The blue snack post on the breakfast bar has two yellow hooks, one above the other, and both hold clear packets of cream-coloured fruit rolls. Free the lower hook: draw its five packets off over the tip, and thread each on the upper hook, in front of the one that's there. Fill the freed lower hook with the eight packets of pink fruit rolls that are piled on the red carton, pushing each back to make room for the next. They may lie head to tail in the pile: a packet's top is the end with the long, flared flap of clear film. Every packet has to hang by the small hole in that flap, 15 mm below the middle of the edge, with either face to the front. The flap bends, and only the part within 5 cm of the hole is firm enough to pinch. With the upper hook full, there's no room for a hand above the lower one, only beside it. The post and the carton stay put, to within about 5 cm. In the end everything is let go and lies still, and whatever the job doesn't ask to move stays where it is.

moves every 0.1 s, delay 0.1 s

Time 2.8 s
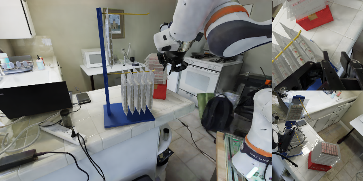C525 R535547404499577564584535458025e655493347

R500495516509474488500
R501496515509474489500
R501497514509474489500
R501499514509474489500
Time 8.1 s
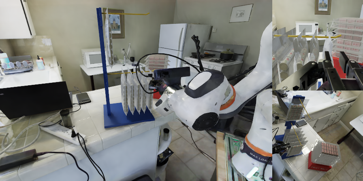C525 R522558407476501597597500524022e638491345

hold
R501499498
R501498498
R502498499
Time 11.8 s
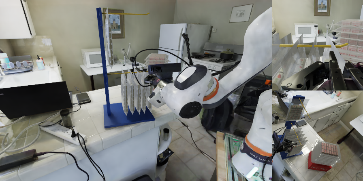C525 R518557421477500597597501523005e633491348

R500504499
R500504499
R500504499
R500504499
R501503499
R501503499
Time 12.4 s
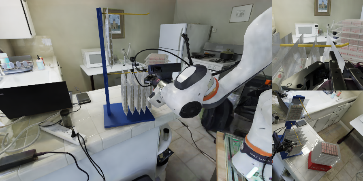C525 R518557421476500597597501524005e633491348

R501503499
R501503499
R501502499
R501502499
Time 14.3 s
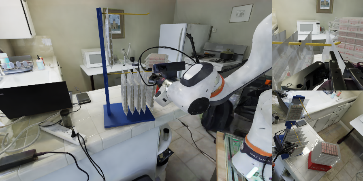C525 R523557423473503596596499527005e642492344

R542464509503504502495
R536448508503505502495
R528431506504505503495
R518410502505503504495
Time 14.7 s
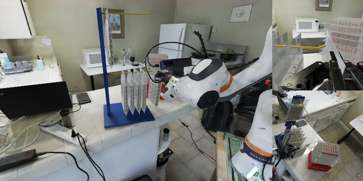C525 R530554425474506596596498526005e650493340

R513420499505503504495
R510413498505502504495
R509409499505503503495
R508424500504503503495
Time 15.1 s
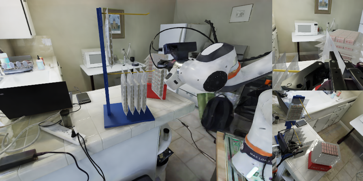C525 R532536425474505596596498526005e659496336

R508418501504503503495
R508414501504503503495
R509427501503503503495
R509420500503503503495
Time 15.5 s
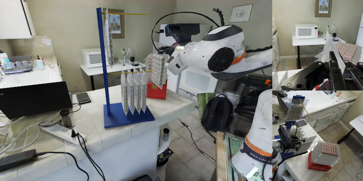C525 R531522425474504596596498527005e663498335

R508415499503503503495
R507428499503503503495
R506422499503503503495
R491431496502504502495
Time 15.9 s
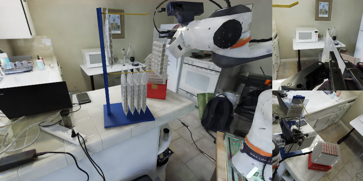C525 R531506425473503596596499527005e664498335

R475435493502504502495
R471449494502504502495
R473464496502505502495
R481475500501506502495
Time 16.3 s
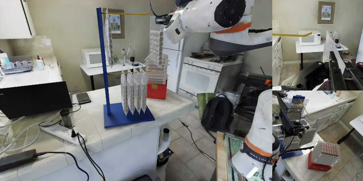C525 R524493423471502596596499529005e660496337

R489477501501506502495
R496475501502507503495
R501473501502507503495
R502473500503507503495
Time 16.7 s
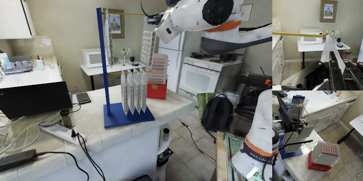C525 R517494422470503595595498530005e654494340

R502474500503507503495
R502474500503507503495
R505474501503507504495
R507474502503507504495
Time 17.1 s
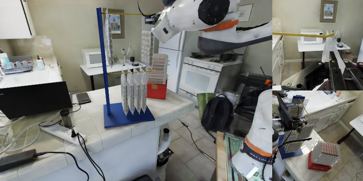C525 R514494422471504596596497529005e652493341

R510473502503507504495
R511473502503507504495
R512473502503507504495
R512474502503507504495
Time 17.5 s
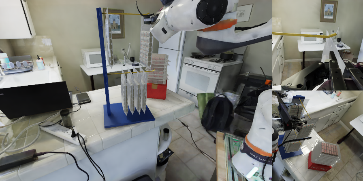C525 R514494422471503596596498529005e651493341

R510478502502506503495
R507483502502504502495
R505486501502502502495
R502494501
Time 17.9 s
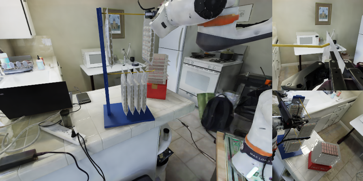C525 R516488422476501597597500524005e651493341

R501502502
R501505501
R500505501
R501504500
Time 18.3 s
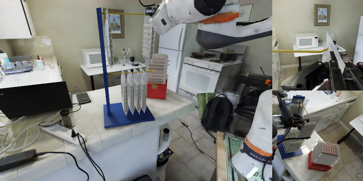C525 R517487422476500597597501524005e650493341

R501503500
R501502500
R502501499
hold
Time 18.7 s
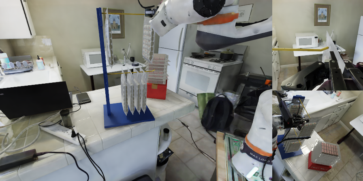C525 R516487422477500597597500523005e650493341

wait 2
R501499499
R502499498
R502500496
R502500495
R502500494
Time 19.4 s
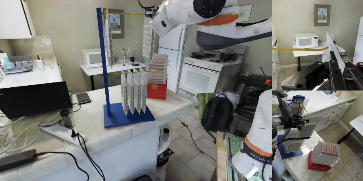C525 R517487422476500597597500524005e651493341

R502501496
R501501497
R501502498
R500502499
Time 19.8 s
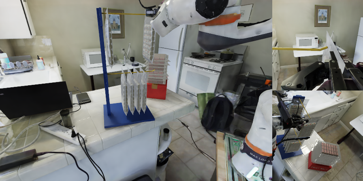C525 R517487421476499597597500524005e651494340

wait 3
R498501498
R497501498
R493501498
R490502497
R486503497
R483504498
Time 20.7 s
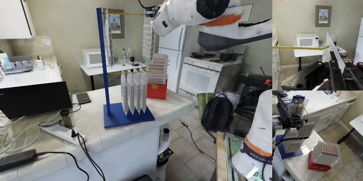C525 R516488419475499597597499525005e651493340

R485502500
R482502500
R480501499
R478502498
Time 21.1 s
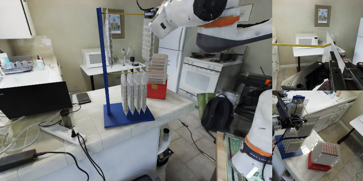C525 R515488419477499597597498523005e650493341

R477503498
R476503498
R476502498
R480501499
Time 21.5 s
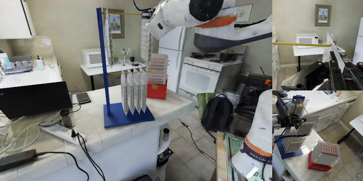C525 R513489419476500597597498524005e648493342

R484499500
R487498501
R489498501
R490498502
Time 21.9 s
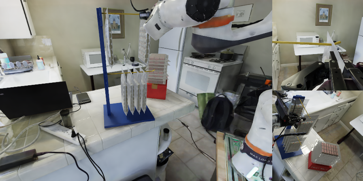C525 R511490418476500597597498524005e646492343

R491498502
R493498502
R496498503
R500498504
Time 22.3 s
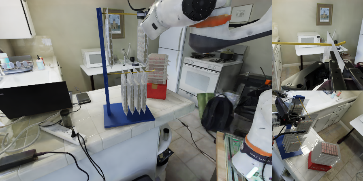C525 R508490418476501597597500524005e644492343

R502498503
R503498501
R503499500
R502499499
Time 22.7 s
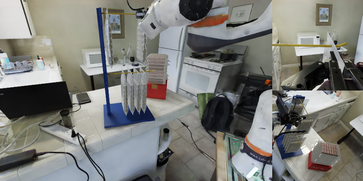C525 R508489419476500597597500524005e643492344

R502500499
R502500499
R502500499
R502500499
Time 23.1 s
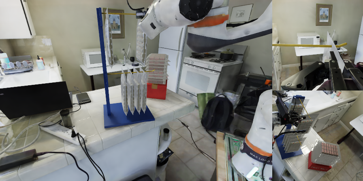C525 R508489419476500597597500524005e643492344

R503500499
R503500499
R502500500
R502501500
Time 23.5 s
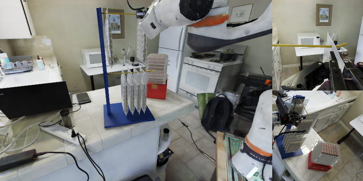C525 R508489419476500597597501524005e643492344

R502501500
R502502500
R502502500
R498502499
R493501498
R482501495
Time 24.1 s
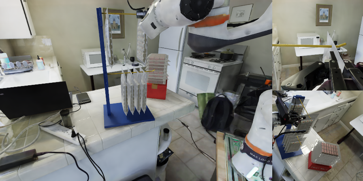C525 R508489419476500597597500524005e643492344

R470501493
R456501491
R444501489
R445501490497499501495
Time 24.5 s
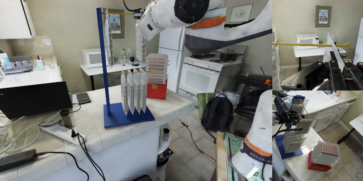C525 R503489416477498597597499523005e638491346

R443501489497499501495
R446501490497499501495
R449500491497499501495
R458501493497499501495
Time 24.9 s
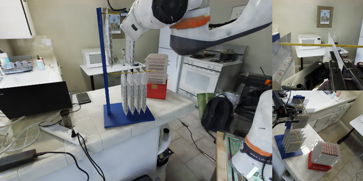C525 R491489413477498597597499523005e627491351

R463502494497499500495
R468502495
R471501496
R474502496
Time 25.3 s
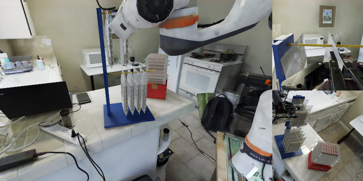C525 R485489412476499597597500524005e621492354

R476502497
R478503497
R478503497
R478503496
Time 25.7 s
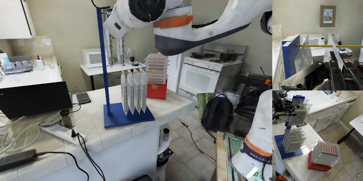C525 R481489412476499597597502524005e617493356

R479503496
R482503497
R485503498
R487503499
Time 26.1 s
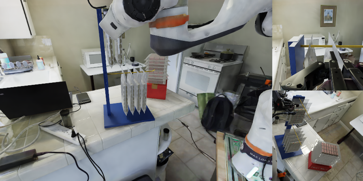C525 R478489411476499597597502524005e614494358

R489503498
R490503498499500498514
R493503499499500499511
R496502501499500499510
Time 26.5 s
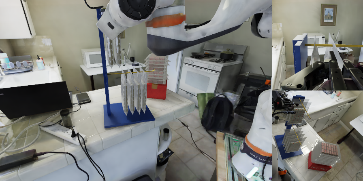C525 R476489410476500597597500524015e612495359

R498505501
R500506501
R500506501
R501505500
